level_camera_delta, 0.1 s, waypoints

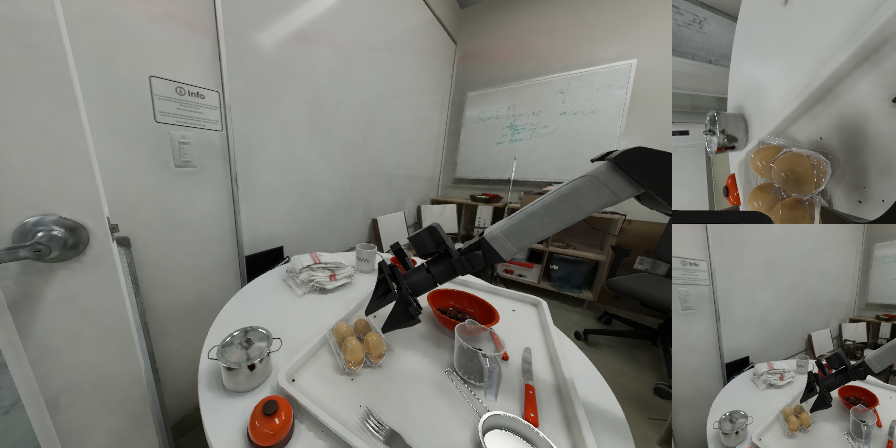R 97 316 412, -81 58 7, 58 78 25, 70. Camera 400, 1 25 97, 100 -2 0

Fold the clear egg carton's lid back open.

R497506493498501499501
